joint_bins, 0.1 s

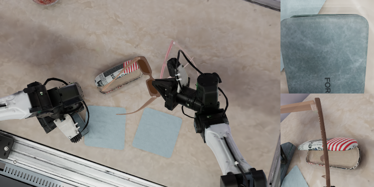R joints 27 106 55 16 -47 8, 344 -88 117, 16 90 -40, 76 -37 -54, 3. L joints -50 97 56 -46 10 77, 162 159 37, -10 -14 -99, -79 61 -1, 93. Camera 165 -94 1125, 13 4 -99, 31 -95 0

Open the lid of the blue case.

132 146 148 144 119 152 0 128 128 128 128 128 128 253
